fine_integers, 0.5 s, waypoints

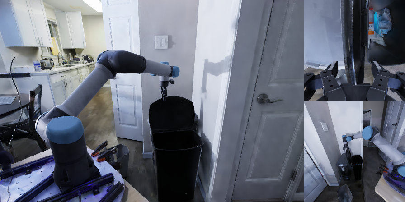R 810 180 873, -1 0 -100, -66 -76 1, 60. Camera -131 -569 1262, 69 65 -33, 68 -73 -2
81027,17982,87312,29399,-10984,-116,5999

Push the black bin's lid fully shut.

76703,12838,86481,30377,-11328,531,5974
